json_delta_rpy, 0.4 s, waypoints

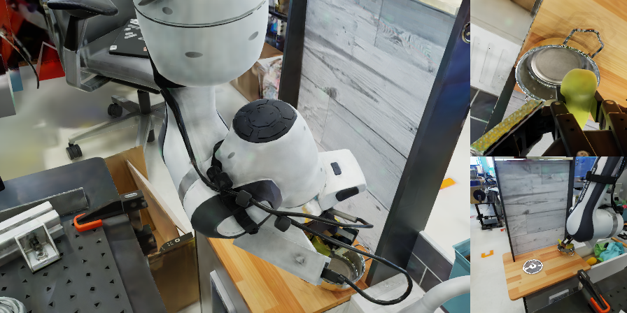R 620 33 61, 42 10 -90, -48 87 -13, 25. Camera 282 -373 640, 31 73 -61, 92 -40 0

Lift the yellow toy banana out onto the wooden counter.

{"arm": {"position": {"x": -1.3, "y": -3.7, "z": 13.6}, "rotation": {"roll": -0.5, "pitch": -0.5, "yaw": -0.6}, "grip": 0.00}}
